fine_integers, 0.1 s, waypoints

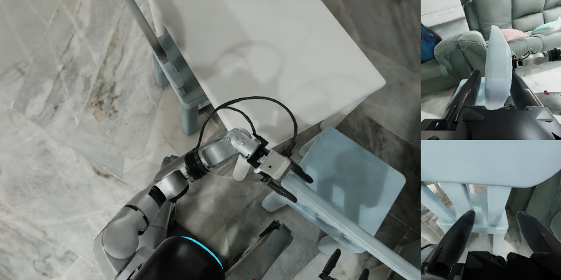R 299 -329 425, 99 1 -15, 2 -100 2, 69. L 332 -96 604, 1 -98 -19, -98 3 -20, 44. Camera 126 -2 1304, 24 18 -95, 60 -80 0
29855,-32941,42472,23846,359,20419,6902,33152,-9630,60410,12370,-15061,12492,4374

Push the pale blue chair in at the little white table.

29385,-33199,42010,23978,46,20324,7024,32983,-9955,60618,12248,-15239,12519,0
